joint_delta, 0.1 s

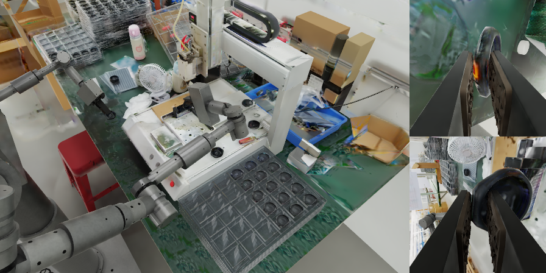R joints 155 -102 -58 -35 53 85 2, 627 15 284, -1 89 -45, 5 -45 -89, 11. L joints 84 108 -115 -94 -49 87 -13, 383 398 68, 27 -66 -70, 27 -65 71, 10. Camera 176 -721 1007, 40 55 -74, 81 -59 0

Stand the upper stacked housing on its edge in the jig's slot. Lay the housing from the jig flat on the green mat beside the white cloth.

R495494500493500494508496 L500501499505499495509495
